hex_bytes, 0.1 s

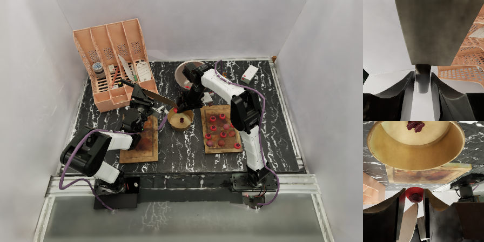R -13 851 534, -33 93 -16, 29 -7 -96, 26. L -201 744 574, 14 -6 99, -30 95 9, 22. Camera 971, -1 88 48, 100 1 0

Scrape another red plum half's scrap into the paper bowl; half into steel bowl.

7DD80A7F57EF7CE7FFBB48117FB7FE803818804FFF
